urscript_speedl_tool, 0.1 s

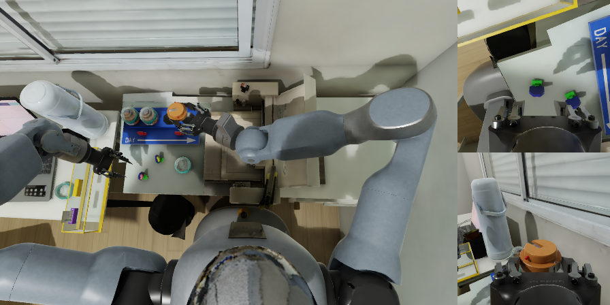R -207 796 320, -83 31 47, 52 9 85, 64. L -405 905 147, 39 91 -15, 35 0 94, 48. Camera 1002, -4 97 22, 100 5 0

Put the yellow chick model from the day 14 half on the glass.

speedl(in_tool([0.000, 0.000, 0.000, 0.00, 0.00, 0.00]), a=5) # right
rq_move(198) # right
speedl(in_tool([0.001, 0.000, 0.056, -0.04, -0.04, -0.04]), a=5) # left
rq_move(136) # left
